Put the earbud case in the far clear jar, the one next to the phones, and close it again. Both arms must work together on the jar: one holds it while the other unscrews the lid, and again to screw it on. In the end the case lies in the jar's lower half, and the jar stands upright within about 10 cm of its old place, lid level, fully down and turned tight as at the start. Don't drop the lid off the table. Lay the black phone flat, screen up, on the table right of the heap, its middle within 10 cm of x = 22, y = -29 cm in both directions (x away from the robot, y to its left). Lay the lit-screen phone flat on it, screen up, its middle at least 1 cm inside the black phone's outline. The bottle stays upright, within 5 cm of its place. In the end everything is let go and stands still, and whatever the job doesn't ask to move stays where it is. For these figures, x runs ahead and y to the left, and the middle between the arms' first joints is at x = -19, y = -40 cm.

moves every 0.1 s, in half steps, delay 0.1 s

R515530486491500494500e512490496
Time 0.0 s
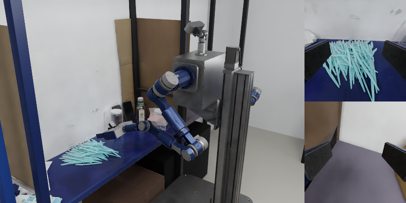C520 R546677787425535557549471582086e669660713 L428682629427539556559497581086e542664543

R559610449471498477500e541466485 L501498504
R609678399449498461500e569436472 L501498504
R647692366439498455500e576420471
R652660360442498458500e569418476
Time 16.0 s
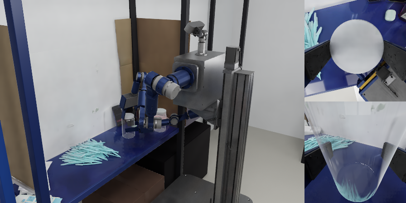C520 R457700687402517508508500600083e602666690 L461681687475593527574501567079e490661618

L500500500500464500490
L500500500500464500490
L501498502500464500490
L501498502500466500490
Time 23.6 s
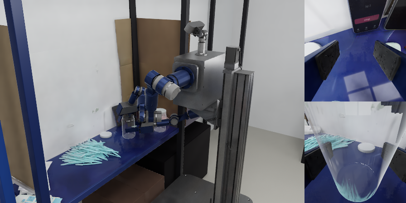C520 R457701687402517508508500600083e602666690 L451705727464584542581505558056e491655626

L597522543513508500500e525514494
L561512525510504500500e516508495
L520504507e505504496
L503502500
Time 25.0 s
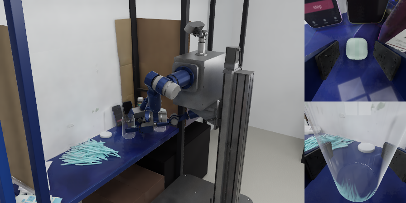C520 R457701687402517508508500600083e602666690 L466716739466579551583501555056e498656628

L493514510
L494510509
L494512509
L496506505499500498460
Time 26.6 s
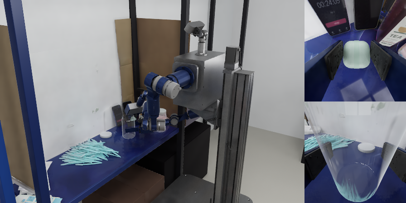C520 R457701687402517508508500600083e602666690 L464699728472575560590500543043e494664615

L497426435510522503490
L497424435510524503490
L498424437512526503490
L496424434512526503490
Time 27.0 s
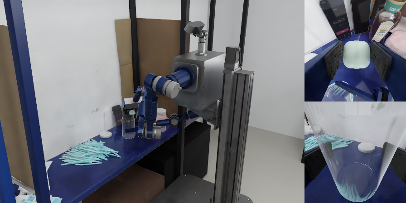C520 R457701687402517508508500600083e602666690 L464682715482569570596498527043e487668602

L494424432511526504490
L496420434511528504490e450490450
L497456462507516502490e473494473
L498492491
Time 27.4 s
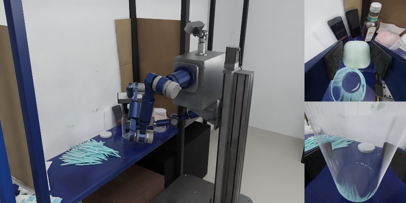C520 R457701687402517508508500600083e602666690 L463666701494563578600500508043e477668591

hold
hold
hold
R500500500510498500490
R500500500522496499490
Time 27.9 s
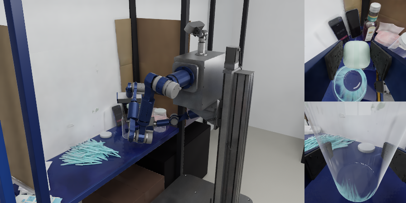C520 R457701687402517508508499600083e602666689 L463666700494563578600500507043e477667590

R500500500539494496490
R500500500556490496490
R500500500565488494490
R500500500571488495490
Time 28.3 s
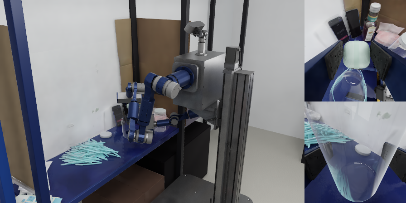C520 R457701687402517507501465594083e602666688 L463666700494563578600500507043e477667590

R500500500566488496490
R500500500561488495490
R500500500542492496490
R500500500526496498490
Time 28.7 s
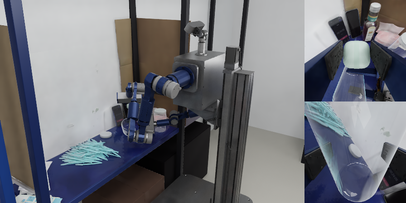C520 R457701687402517507492426567083e602665686 L463666700494563578600500507043e477667590

R500500500514498499490
hold
hold
hold
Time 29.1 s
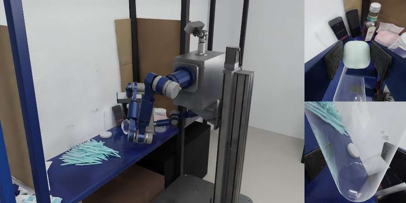C520 R457701687402517507491420560083e602664685 L463666700494563578600500507043e477668590

L499500498e504502502
L496498491e516506501
L490500480502502499490e530512500
L485502469503502498490e546518498
L483508457502502496490e557520500
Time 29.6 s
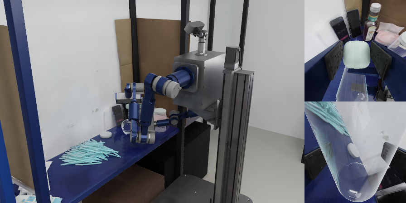C520 R457701687402517507491420560083e602664685 L461666698495562578600500506043e481669590

L485514446502504496490e567520500
L487520435503504498490e576520498
L489528428e582518497
L496534424503502498490e583512498
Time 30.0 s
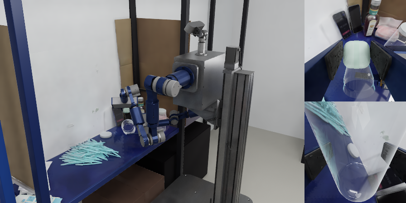C520 R457701687402517507491420560083e602664685 L458669685498561579600499503043e495673590

L502536422e580508498
L510536423500502500490e573504498
L515536429500502503490e569500499
L516530441e557498500
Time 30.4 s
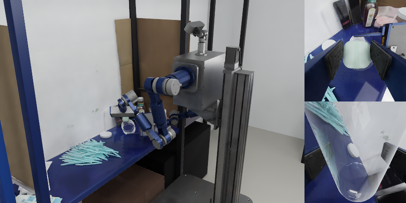C520 R457701687402517507491420560083e602664685 L458676669499560580600499502043e511675590

L514524455498500501490e543496501
L510514473e524498502
L504506489e510498500
hold
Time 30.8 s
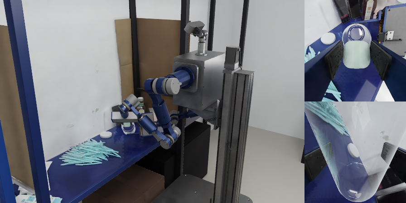C520 R457701687402517507491420560083e602664685 L461680661499560580600500501043e519674590

hold
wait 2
L503508510500506497490e487500502
L505524531502518489490e460502503
L503532540503526483490e438500504
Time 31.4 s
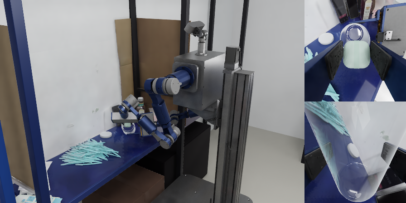C520 R457701687402517507491420560083e602664685 L462682663504560580600497497043e517674590

L497520530504520485490e445498503
L496506511502506493490e477500499
hold
hold
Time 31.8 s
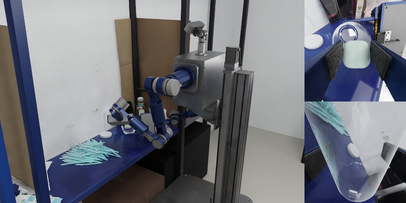C520 R457701687402517507491420560083e602664685 L462686667517558580598489486043e509674590

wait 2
L500506510
L497514520
L496512518
L490506510
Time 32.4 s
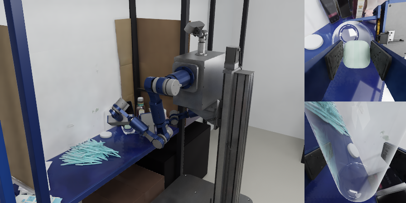C520 R457701687402517507491420560083e602664685 L461688669517558580599489486043e509674591

L484504505
L489504508501494504490
L498506511500488510490
L501514514500486510490
